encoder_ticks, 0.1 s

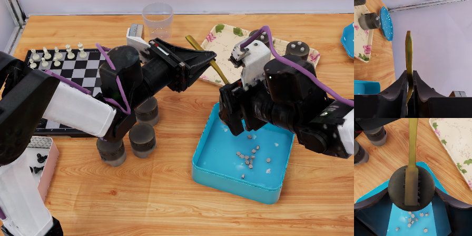R joints 44 76 39 11 4 2, 289 -42 133, 69 57 -44, 64 -77 1, 56. L joints -30 97 37 60 12 -81, 364 14 196, 75 -67 1, -11 -10 99, 7. Camera -245 9 765, 62 8 -78, 6 -100 -5
2551,2913,2489,2173,2094,2068,56,1707,3147,2473,2733,2180,1122,7

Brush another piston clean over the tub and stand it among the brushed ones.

2551,2913,2489,2179,2094,2068,40,1717,3143,2477,2726,2191,1127,0
